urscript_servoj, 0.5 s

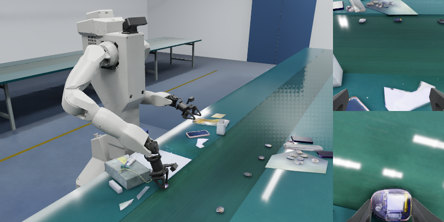R joints -54 -59 90 83 -91 -36 -16, 603 -349 13, 34 9 -94, 26 -97 0, 42. L joints -30 3 4 -125 5 27 0, 445 263 162, 93 3 -38, 4 -100 0, 89. Camera 1376 -1436 904, -54 77 -34, 82 57 0
servoj([-0.9457, -1.0228, 1.5698, 1.4449, -1.5879, -0.6201, -0.2710]) # right
rq_move(137) # right
servoj([-0.5302, 0.0589, 0.0645, -2.1801, 0.0851, 0.4651, -0.0016]) # left
rq_move(3) # left

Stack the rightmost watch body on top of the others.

servoj([-0.9679, -1.0866, 1.5671, 1.5842, -1.5914, -0.6556, -0.3141]) # right
rq_move(158) # right
